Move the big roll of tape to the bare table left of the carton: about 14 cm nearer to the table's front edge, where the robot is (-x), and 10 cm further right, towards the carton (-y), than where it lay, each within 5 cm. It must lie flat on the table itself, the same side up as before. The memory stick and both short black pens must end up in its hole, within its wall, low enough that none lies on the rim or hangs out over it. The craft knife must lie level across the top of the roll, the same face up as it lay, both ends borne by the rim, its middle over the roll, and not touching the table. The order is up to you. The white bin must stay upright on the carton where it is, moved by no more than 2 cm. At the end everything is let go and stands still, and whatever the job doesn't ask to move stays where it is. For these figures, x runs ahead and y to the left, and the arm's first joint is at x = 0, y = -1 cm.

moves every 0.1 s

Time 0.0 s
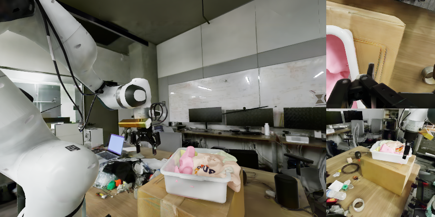C498 R477547407502600505409500542082e420446303

R497503509500500500460
R495506518500500500460
R491510531500500500460
R488513542500501500461
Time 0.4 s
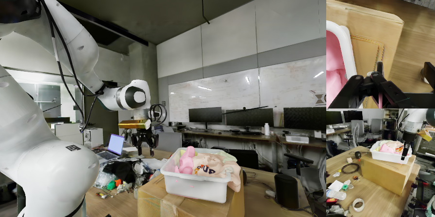C498 R476549411503600505409500541055e421445306

R486514546500501501470
R486517549500501501479
R486519549499500501488
R486521550
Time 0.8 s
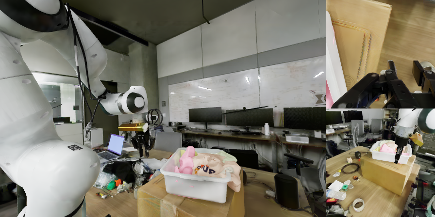C498 R472554423503600505408501540029e426442317

R489516539
R489518538500498502500
R489520539500495501500
R487523543500493501500
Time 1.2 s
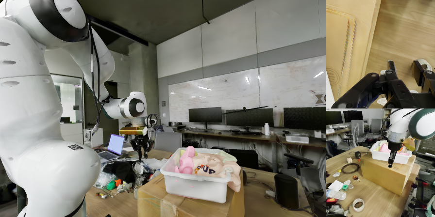C498 R469559433502600505407500537029e431441328

R489518534499494501500
R489522534499493501500
R490524535499492500500
R489528539499490500500
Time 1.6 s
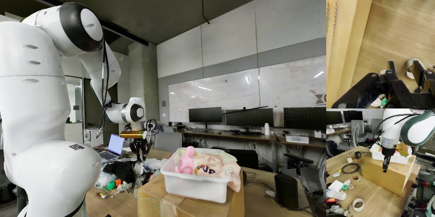C498 R464565441501600504405499531029e435442338

R492523531499492499500
R492526531499491500500
R491528532499491499500
R489532535499490499500
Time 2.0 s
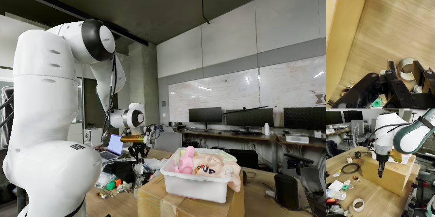C498 R461573449501600504403500523029e439444348

R491526529499492499500
R491528530499492500500
R491530531499491500500
R489533535500490500500
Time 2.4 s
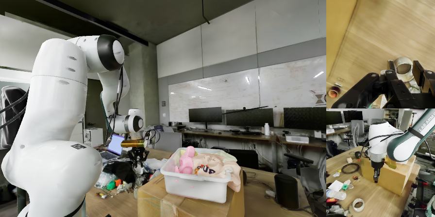C498 R458581456500600503401500516029e443448358

R491527528500492500500
R490529529500491500500
R490530531499491499500
R488533534499489499500
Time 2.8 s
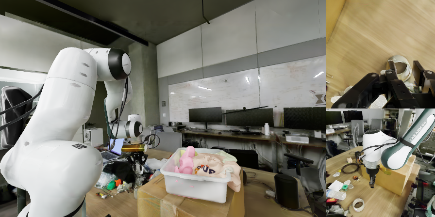C498 R454589463500600502400500508029e446453368

R491527528500492500500
R491529530500492500500
R491531531500491500500
R490534535500489499500
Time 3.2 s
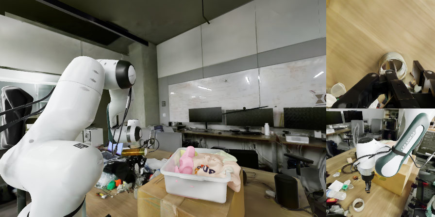C498 R451597470500600501400500500029e447459377

R492528528500491499500
R491530530500491499500
R491532531500491499500
R490535535500490499500
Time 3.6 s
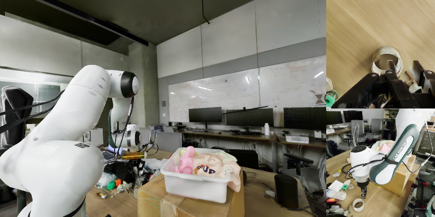C498 R447605478499600501400499492029e448467385

R494529528500492499500
R494529527499492499500
R496527525499492499500
R497525525499493498500
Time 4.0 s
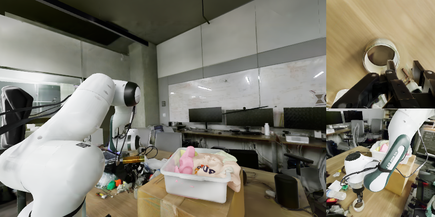C498 R443613484498600501401499485029e449474391

R497523522499494498500
R498520518499494498500
R500514512498495498500
R502511510498497498500
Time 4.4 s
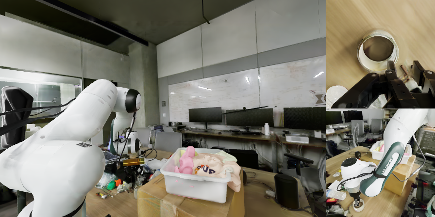C498 R441618489498600502402498481029e448480395

R503509508498498498500
R502509507498498498500
R502509507498498498500
R501510506498498498500
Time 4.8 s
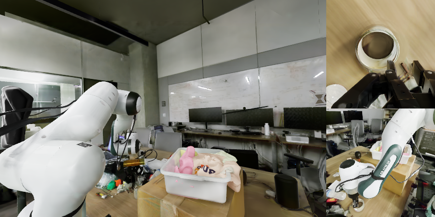C498 R441620491498600502402498481029e448483397

R501510506498498497500
R502508504498498497500
R503506503498498497500
R504504501498499498500
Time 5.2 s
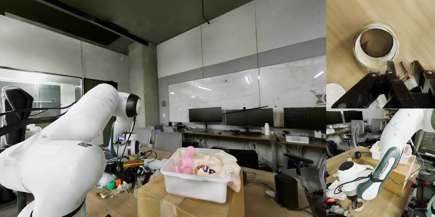C498 R440622493498600502402498480029e448485398

R505502500498499498500
R505502499498499498500
R505501499498499498500
R504501499498499498500
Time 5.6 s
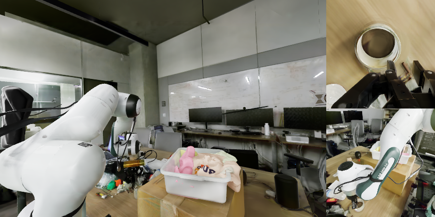C498 R441622493499600501402499480029e448485399

R502501500
hold
hold
hold
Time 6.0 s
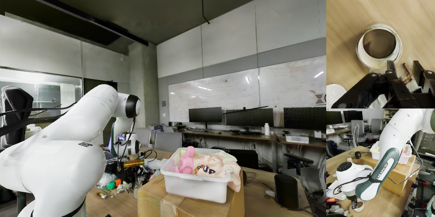C498 R441622493500600500402500479029e447486399

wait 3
R499508494
R498517489
R498525488
R498528490
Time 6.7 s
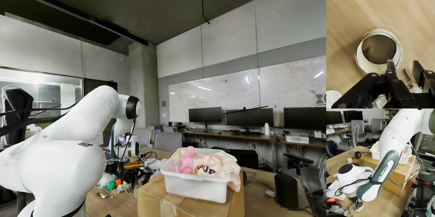C498 R441627491500600498402500479029e447488400

R497526494
R497521497
R497516499503501500500
R498511501503501500500
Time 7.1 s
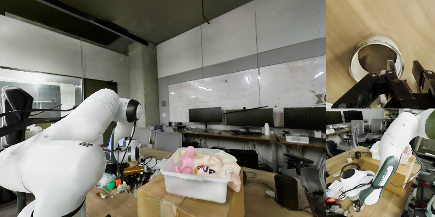C498 R441633489500600498402500478029e447491401

R498509503503501500500
R498508503503502500500
R499509504503502500500
R499510504503502500500
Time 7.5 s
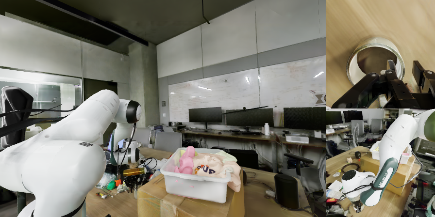C498 R441636488500600498402500478029e447492402

R498509505503502500500
R498507505503502501500
R498504505503502501500
R498502505503502500500
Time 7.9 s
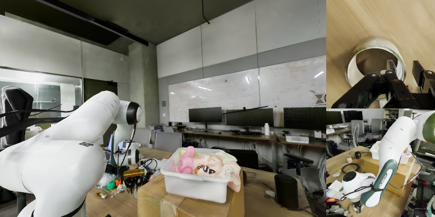C498 R441637488500600498403500478029e447494403

R498501505503502500500
R498501504503502500500
R499501503
hold
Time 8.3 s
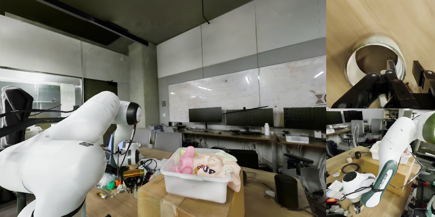C498 R441638490500600500402500479029e447494403

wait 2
R500499498
R499499498
R500499498
R500499498
R500499498
R500499498
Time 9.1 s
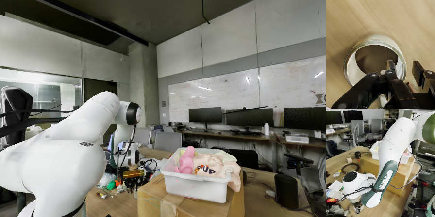C498 R440638490500600500402500480029e447494403

R500499498499500500470
R500499499500500500470
R500498499500500500473
R500498499500500500483
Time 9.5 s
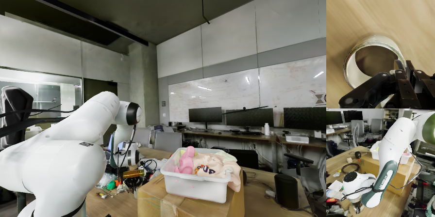C498 R440638490500600500402500480007e447494403

R500498499500500500492
R500498499500500500492
R500498499500500500493
hold
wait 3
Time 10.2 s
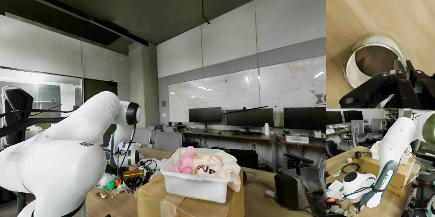C498 R440638489500600500402500479007e447494403

R500488498
R501479496
R501476482
R501477467
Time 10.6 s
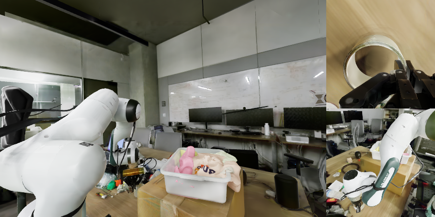C498 R440634488501600501402501479007e446490401

R501481457
R501487450
R501492447
R502494446
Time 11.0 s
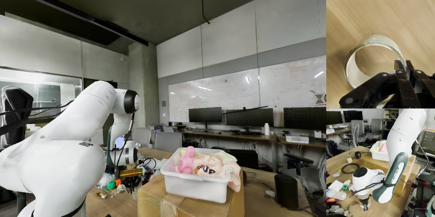C498 R441631475501600500402501480007e446481396

R501495457
R501495458
R501494458
R501495456
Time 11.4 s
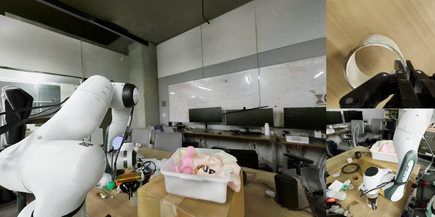C498 R441631461501600500402501480007e446475392

R501495467
R501497471
R501498476
R501500478
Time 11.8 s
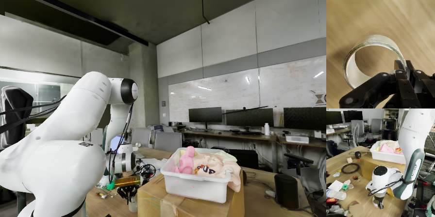C498 R441631451500600500402500480007e446472390

R501505484
R500507490
R500508496
R499509501
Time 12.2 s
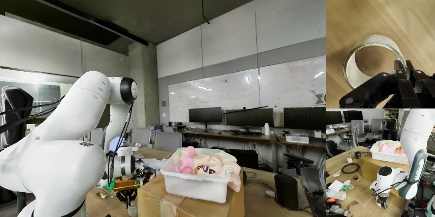C498 R442633445500600500402500480007e446471389

R499511504
R499511506
R499512507
R499513508
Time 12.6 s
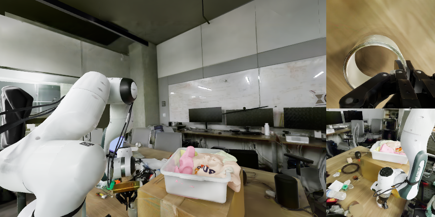C498 R442634444500600500402500480007e446472390

R499512509
R499512509
R499511510
R500510511
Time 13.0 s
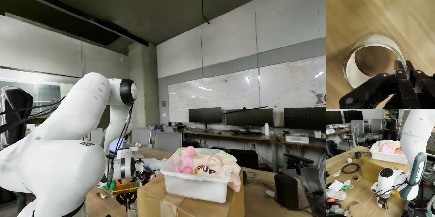C498 R442635444500600500402500480007e445472391

R500509511
R500508512
R500508512
R499508512
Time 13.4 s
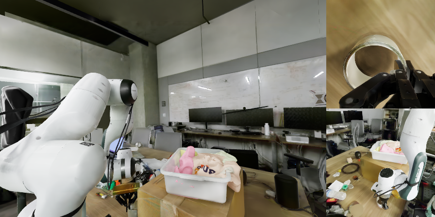C498 R442636444500600500402500480007e445473391

R500507511
R500506508
R500504505
R500502502
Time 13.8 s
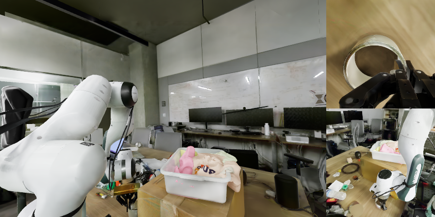C498 R441638447500600501402500480007e445475393

hold
R500498499
R500498498
R500498498
R500498498
R500498498
R500498498
R500498498
R500498498
R500498498499500500523
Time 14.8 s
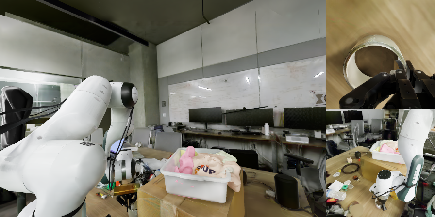C498 R441638447500600501402500480007e445476393

R500498498499500500523
R500498498499500500522
R500498498499500500513
R500498498
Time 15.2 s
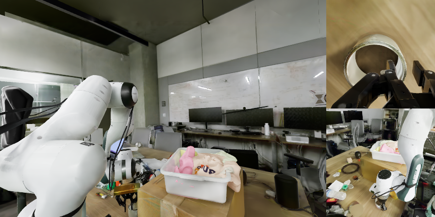C498 R442638447500600501402500480030e445475393

R500499498
R500499497
R500499498
hold
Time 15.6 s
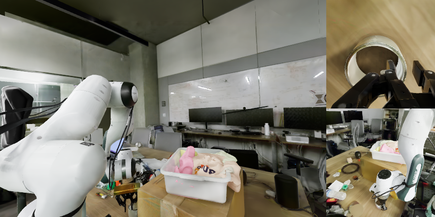C498 R442637446501600500402501480030e445475392

hold
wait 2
R499491500
R499481500
R493467508501499501500
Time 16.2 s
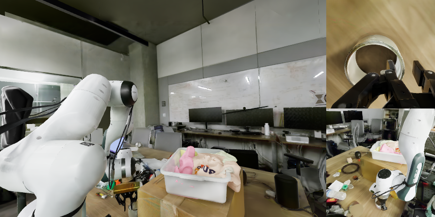C498 R441635447501600500402500479030e445473391

R487456516501498501500
R479465525500493501500
R473479530500488500500
R470494536500485501500
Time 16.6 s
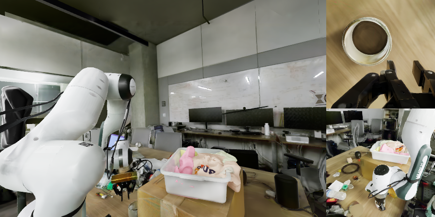C498 R435624453501600500404501473030e445468387

R478504529500488501500
R477510532500487501500
R475515536500485501500
R470517542500483501500
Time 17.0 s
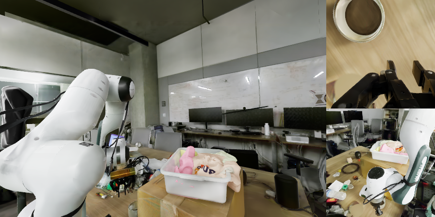C498 R428623460500600500408500460030e443469388

R476517536500487500500
R475518538500486500500
R474518539500485500500
R470518544500482500500
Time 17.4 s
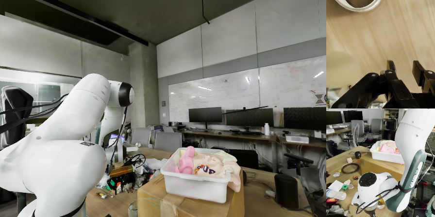C498 R420624468500600500414500448030e441474392

R477517536500486500500
R475518538500486500500
R474519539500485500500
R469520544500483501500
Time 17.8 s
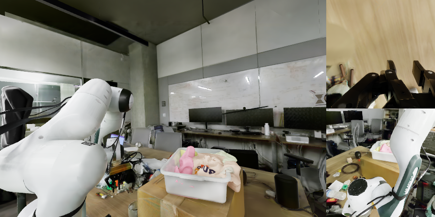C498 R413625476501600500422500437030e439479396

R475519536500486501500
R477523534501487501500
R480525531501487500500
R480526530500488500500
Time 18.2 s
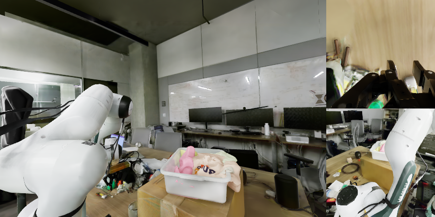C498 R406627484500600500431500428030e437485400

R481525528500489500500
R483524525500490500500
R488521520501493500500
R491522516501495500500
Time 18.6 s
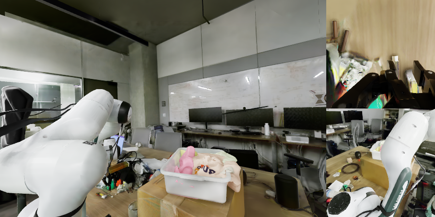C498 R402629489500600500436500423030e435491402

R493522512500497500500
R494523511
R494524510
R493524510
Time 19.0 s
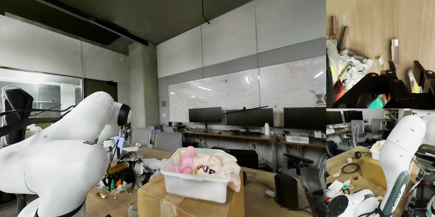C498 R401631490500600499437500423030e435494404

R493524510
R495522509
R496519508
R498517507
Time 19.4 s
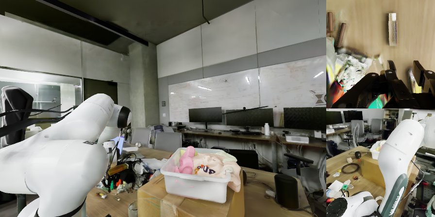C498 R400634491500600499436499423030e434496405

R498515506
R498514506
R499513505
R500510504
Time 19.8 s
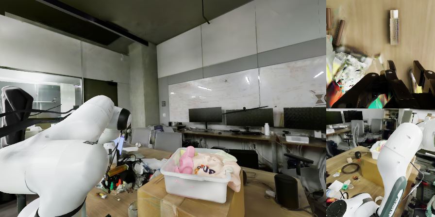C498 R399636492500600499438499422030e434498405

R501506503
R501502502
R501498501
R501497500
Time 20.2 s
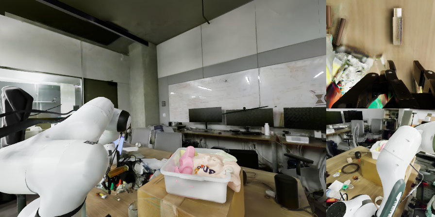C498 R399638493500600500438500422030e433500406

R501497499
R500498498
R500498498
R500498498
R500498498
R500498498
R500498498
R509498492500499500500
R518498487
R527499482
R530499480501498501500
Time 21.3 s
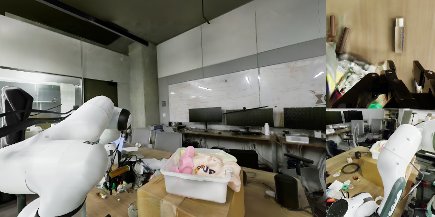C498 R404638491502600499439500421030e434499405

R528499481
R521503483
R513505487
R507507490
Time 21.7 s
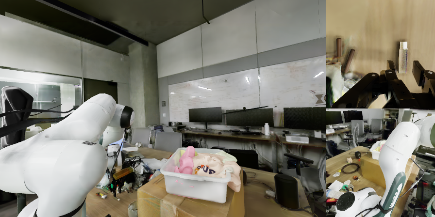C498 R411640487502600499439500421030e438496404

R502508493
R501508496
R500508498
R499509500
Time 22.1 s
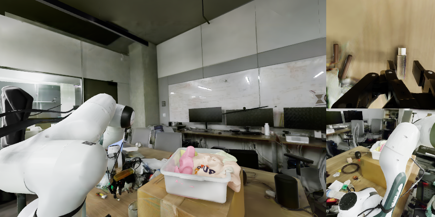C498 R412641485502600499440500420030e438496404

R498510501
R498510501
R498510502
R498510502
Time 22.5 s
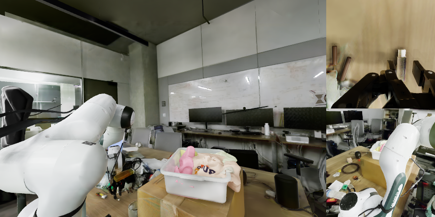C498 R412642485502600499440500420030e438497405

R497509503
R497508503
R497507503
R497507504
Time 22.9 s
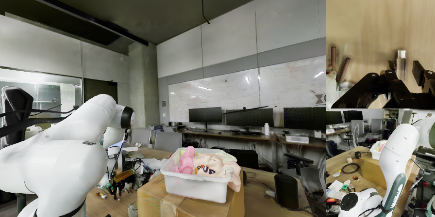C498 R412643485502600499440500420030e438497405

R497507504
R498506503
R499505503
R500503503
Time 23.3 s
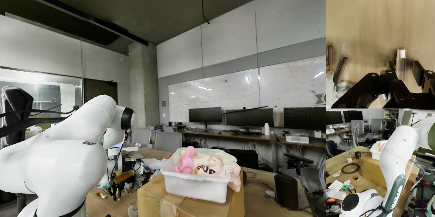C498 R411644485501600500440500420030e439498405

R501501503
R501499503
R500499502
hold
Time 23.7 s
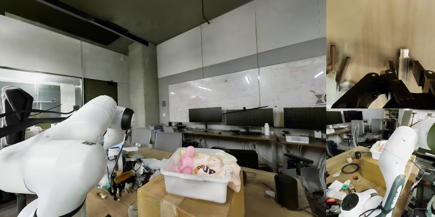C498 R412644486500600501440501420030e439499405

hold
hold
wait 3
R499499499499500501469
R500499499499500501469
